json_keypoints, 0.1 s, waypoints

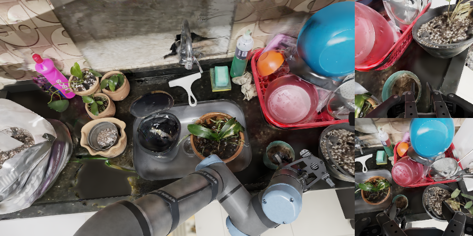R 373 -373 414, 45 -3 -89, 0 -100 3, 87. L 338 -312 120, 47 -44 -77, -79 -60 -14, 26. Camera 154 6 895, 41 7 -91, 3 -100 -7
{"right": {"points": [319.1, -370.4, 521.7, 372.9, -319.7, 412.9, 372.5, -427.0, 415.7]}, "left": {"points": [282.6, -258.7, 212.5, 320.2, -325.6, 117.3, 356.7, -298.0, 123.6]}}

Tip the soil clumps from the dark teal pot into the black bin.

{"left": {"points": [295.7, -264.7, 196.4, 330.6, -330.2, 99.1, 368.7, -301.7, 105.4]}}
